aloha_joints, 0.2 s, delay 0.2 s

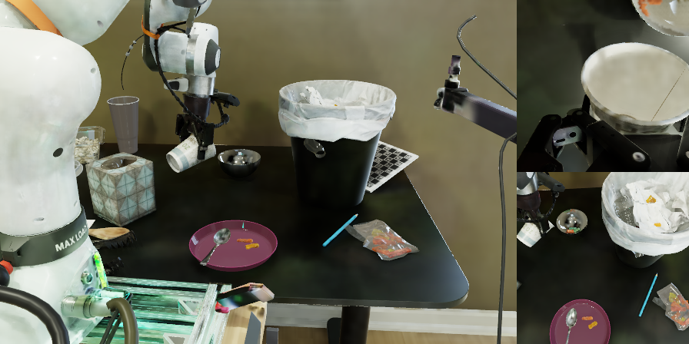R joints -25 53 25 -87 -18 125 -134, 656 -36 84, -17 10 -98, -66 -75 4, 79. Camera -532 -370 562, 91 11 -40, 13 -99 0
[-0.431, 0.920, 0.429, -1.512, -0.319, 2.175, -2.343, 0.90]

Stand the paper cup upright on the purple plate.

[-0.430, 0.541, 0.334, -2.056, -0.474, 2.481, -2.039, 0.89]
